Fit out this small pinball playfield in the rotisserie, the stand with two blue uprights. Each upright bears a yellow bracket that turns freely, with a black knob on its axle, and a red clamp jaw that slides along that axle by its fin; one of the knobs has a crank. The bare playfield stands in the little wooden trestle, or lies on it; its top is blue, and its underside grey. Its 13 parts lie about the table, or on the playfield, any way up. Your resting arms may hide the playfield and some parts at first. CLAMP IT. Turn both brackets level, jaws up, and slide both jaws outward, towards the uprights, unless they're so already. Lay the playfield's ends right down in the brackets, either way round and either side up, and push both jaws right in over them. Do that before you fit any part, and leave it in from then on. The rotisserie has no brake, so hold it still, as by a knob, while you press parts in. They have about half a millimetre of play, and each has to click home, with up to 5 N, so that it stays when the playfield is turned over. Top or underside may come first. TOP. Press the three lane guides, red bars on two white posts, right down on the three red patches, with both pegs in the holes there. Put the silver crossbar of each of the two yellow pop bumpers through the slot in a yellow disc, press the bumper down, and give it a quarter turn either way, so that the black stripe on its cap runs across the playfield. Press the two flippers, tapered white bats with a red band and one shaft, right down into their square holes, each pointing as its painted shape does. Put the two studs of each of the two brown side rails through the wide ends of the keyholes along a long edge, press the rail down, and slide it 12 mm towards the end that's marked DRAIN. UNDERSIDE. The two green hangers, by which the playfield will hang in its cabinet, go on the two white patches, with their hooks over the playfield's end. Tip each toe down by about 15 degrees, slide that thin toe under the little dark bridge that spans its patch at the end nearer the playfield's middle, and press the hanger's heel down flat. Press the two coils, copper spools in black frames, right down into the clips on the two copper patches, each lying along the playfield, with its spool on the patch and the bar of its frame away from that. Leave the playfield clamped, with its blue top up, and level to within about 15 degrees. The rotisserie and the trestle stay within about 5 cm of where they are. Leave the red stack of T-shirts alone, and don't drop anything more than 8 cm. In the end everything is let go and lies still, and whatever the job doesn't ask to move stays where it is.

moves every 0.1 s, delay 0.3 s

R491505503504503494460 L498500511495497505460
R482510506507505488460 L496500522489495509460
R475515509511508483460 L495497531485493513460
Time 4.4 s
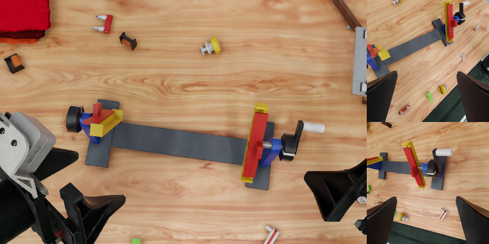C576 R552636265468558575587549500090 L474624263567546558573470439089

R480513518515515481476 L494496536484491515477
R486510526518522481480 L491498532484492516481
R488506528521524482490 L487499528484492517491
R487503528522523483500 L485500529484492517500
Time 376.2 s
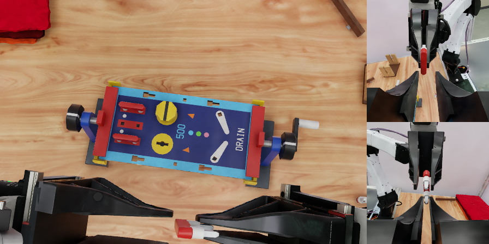C576 R504591247407463502509482598008 L497590245598487487489516402024

L510490501503499499500
L506490502503498500500
L503491502503498500500
L501491502504499500500
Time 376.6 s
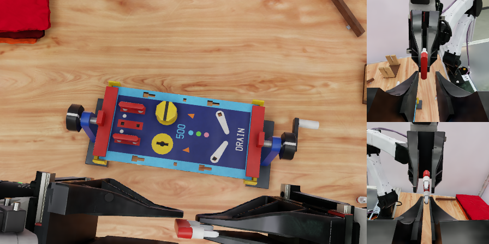C576 R504591247407463502509482598008 L500590245598487487489516402024

L500492501504499499500
L500492501504500499500
L500492501503500499500
L500492500503500499500
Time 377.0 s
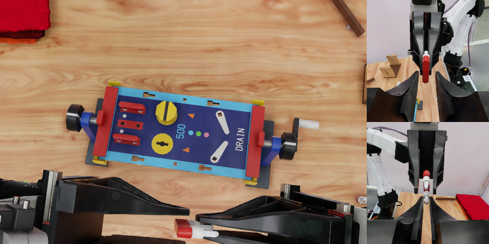C576 R504591247407463502509482598008 L500590246599488488490516402024

L500495500
hold
hold
hold
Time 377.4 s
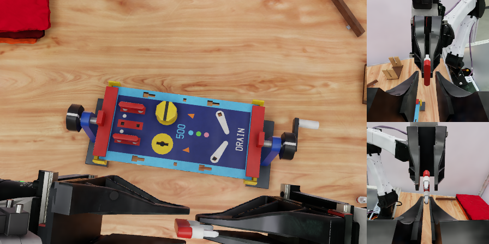C576 R504591247407463502509482598008 L500587246598487488491519402024

hold
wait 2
L500500500500500500476
L500500499500500500476
L500500500500500500485
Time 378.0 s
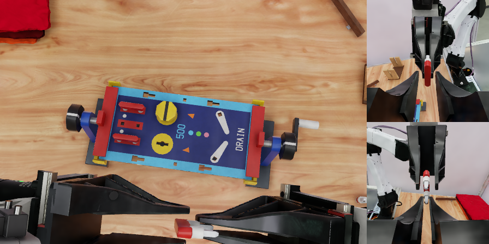C576 R504591247407463502509482598008 L501588246598487488491519402024

L500500500500500500493
L500500500500500500493
L500500500500500500493
hold
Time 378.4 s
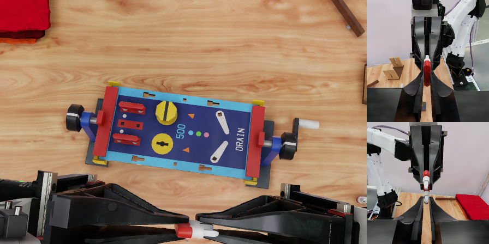C576 R504591247407463502509482598008 L501588246598487488491519402008

hold
hold
hold
R500501500500500500514
R500501500500500500511
R500501500500500500509
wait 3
R510505500
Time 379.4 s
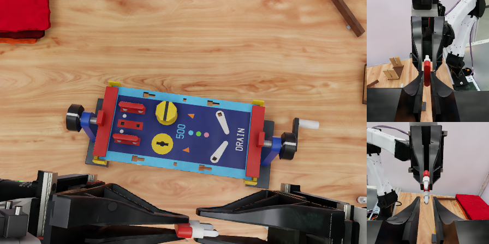C576 R504591247407463502509482598018 L501588246598487488491519402008

R521509499
R531514498
R535518495
R533524496498500499500
R531531498497503497500
R524529497497504497500
R519533502496509496500 L497511508499495506493
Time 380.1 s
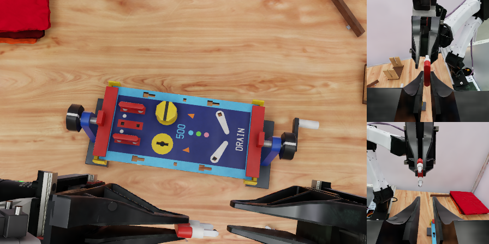C576 R516596249408463508516481597018 L501588246598487488491519402008

R515537508495513495500 L493521517497490511493
R510534511494512495500 L493520516498490510493
R510541521493516491500 L490524521498487513493
R512545528492519488500 L487528524498485515493
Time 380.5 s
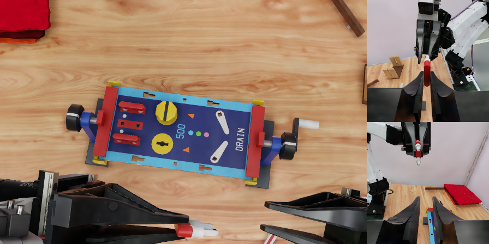C576 R522602247408464514523478595018 L500590247599492491492517402008

R515550530493521484500 L484530527499485519493
R516553530493521480500 L483534529499485522493
R515555529493520477540 L483537528499489525493
R515553527494519475540 L484542528499491528493
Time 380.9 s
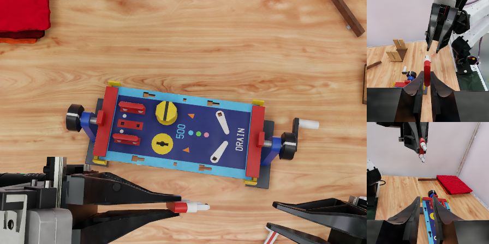C576 R525608250408470524532476592018 L498596253600503502501514401008

R516546524497519474536 L483543526498493529493
R517540522499518474508 L482543523499495529493
R517539520500517474505 L481540521499496529493
R517539518500516474500 L480539520500496529493
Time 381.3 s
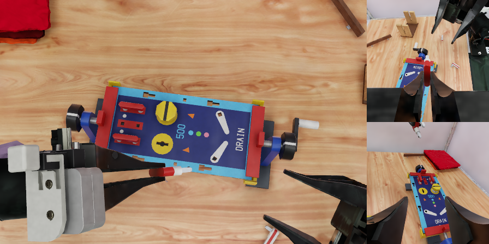C576 R528622257409491541542473587059 L495605262595527513509515402008

R518538518501516473500 L479537520500496529493
R519535518501515473500 L479537520500497528493
R519533519501514472500 L480535519499498528493
R519531519502512472500 L481533519499500528493
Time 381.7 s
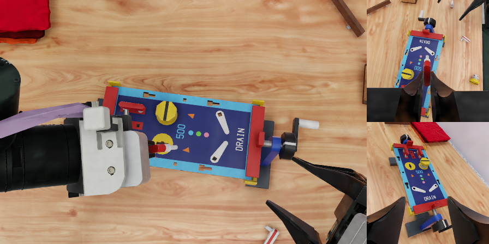C576 R532633261416511553546462580063 L490616270584552517510516402008

R518528518503510471500 L481531518498502528493
R518525516504507471500 L481530517497505527493
R517520515504505472500 L481529514496507527493
R516517515504503472500 L482528512495509526493
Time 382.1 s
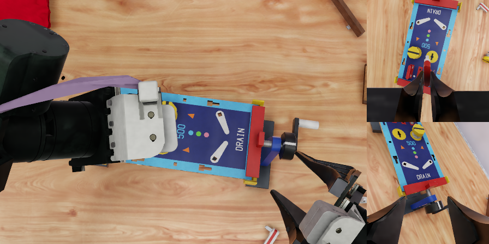C576 R536645266429535562542450576063 L485626279564575517507516402008

R514515514504501472500 L481530511494510526493
R513514513504500473500 L482531509494511525493
R510508510504500480500 L485524503495509519493
R509505510504500482500 L489523498496507513493
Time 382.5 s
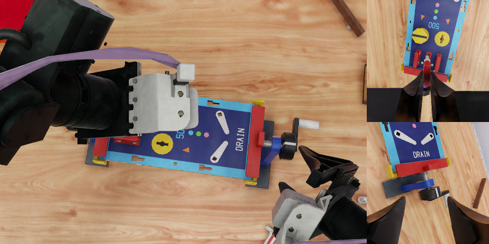C576 R540653269443552564528439575063 L481635286544589510497513401008

R507502510504500485500 L492519496497505508493
R505502510503499486500 L495517497498504505493
R504502508502499488500 L496520496497503505493
R503498506503499492500 L498522496495503504493
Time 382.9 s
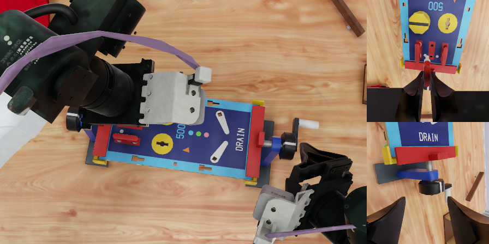C576 R542658271453561564516435574063 L478641287532594506490509401008

R501493505503499496500 L500520497495502503493
R499492504503500498500 L502519497495502503493
R498491504 L501518496495501502493
R498491503 L501517496495501502493
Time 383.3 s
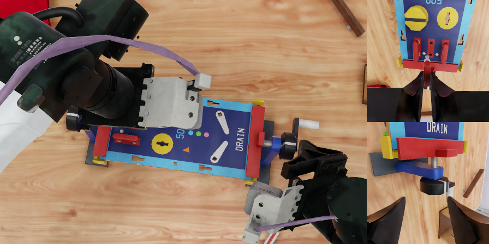C576 R544661272459566563509434575063 L477645287529596503489506401008

R497491503 L501517496495501502493
R497493503 L501514496496501501493
R498496502 L501512495497501501493
L501508495
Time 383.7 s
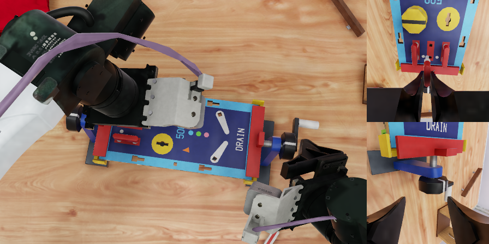C576 R544660273459565564509433574063 L477647288527596501489504401008

L501507495
L501506495
L501506495
L501505495
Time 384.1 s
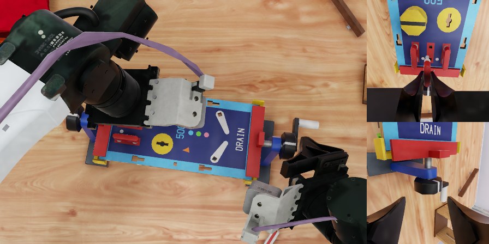C576 R543659273459564565509432573063 L477649288526597500489503401008

L501504496
L501501498
hold
hold
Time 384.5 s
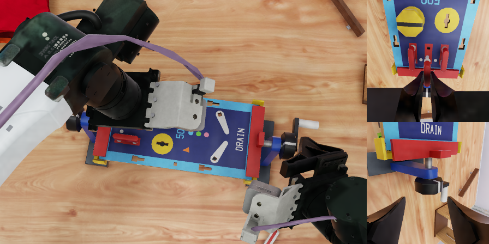C576 R543659273459565564509433573063 L477650287525597498488502401008

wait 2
R497504505501500500500 L502501499499501499493
R494507509502500500500 L503502499
R492509512 L503503499498501500493
R493510511503500501500 L503504499
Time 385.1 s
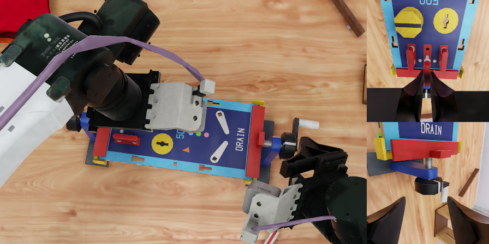C576 R543659273459565565509432573063 L477650287526597498488501401008

R495510509 L503505499
R496510507 L503504499
R497510506 L503504499499501501493
R499516505 L504504499
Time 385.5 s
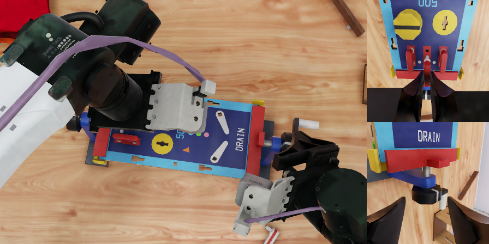C576 R540660277459563566509431572063 L478651286526597497487500401008

R500518504 L504505500
R501517502 L503504500
R502514500 L502503501
R503512498 L501502501
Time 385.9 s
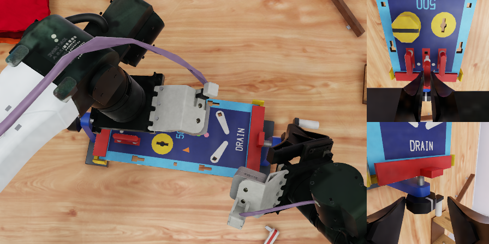C576 R538661280458562566509430571063 L478652286525597496486500401008

R504511497 L501502501
R504511497 L501502501
R504512497 L500502501
R503510497
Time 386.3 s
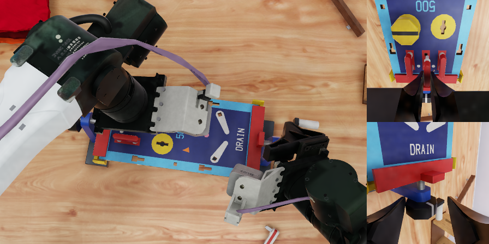C576 R538662280458562566509430571063 L479652286525597496486500401008

R502507498
R501503499
hold
R501502500
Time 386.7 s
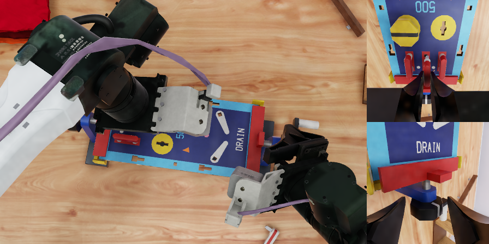C576 R539664279458562566509430571063 L479653286525597495486499401008

R501502500
R501502500
R502501500
hold
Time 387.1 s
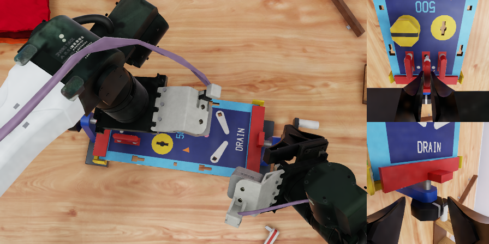C576 R539664279458562566509430571063 L479653286525597495486499401008

hold
hold
hold
hold
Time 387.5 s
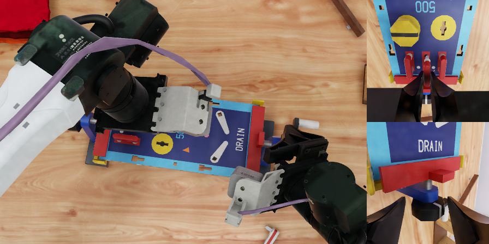C576 R539664279459562566509430571063 L479653286525597495486499401008

R500499499500500500460 L499499502
R500499499500500500460 L497499503500499500493
R500499499500500500460 L497499503
R500501498499500500460 L498499502
R500501498499500500460 L499500501
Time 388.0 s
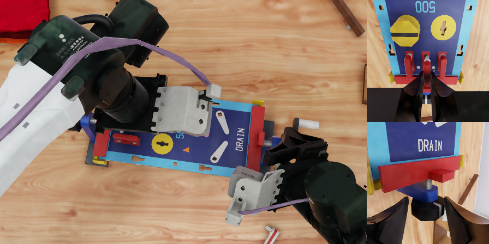C576 R539664280459562567509430571044 L479653286525597496486499401008

R500500498499500500460 L499500501
R500501498
hold
L498500500
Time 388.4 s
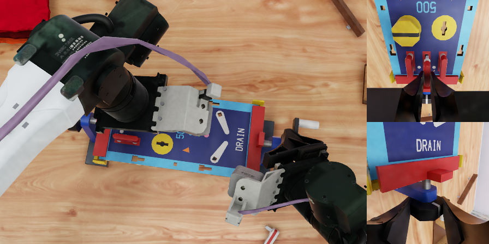C576 R539664280459562567509430571044 L479653286525597496486500401008

L498500500
hold
hold
L499501498
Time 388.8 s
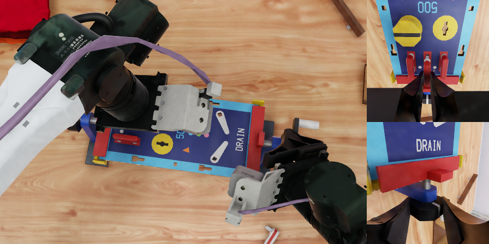C576 R539664280459562567509430571044 L479653287525597496486500401008

L499501498
hold
hold
hold
hold
